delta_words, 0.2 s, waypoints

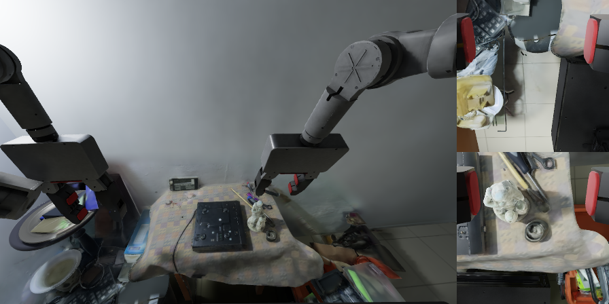R 181 430 415, 0 93 37, 100 0 1, 106. L -425 460 323, 2 100 -1, 100 -2 1, 106. Base. Head 0 32. Camera 658, 0 54 84, 100 -1 0

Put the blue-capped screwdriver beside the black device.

R right 0 L tipaway 0 B510501500
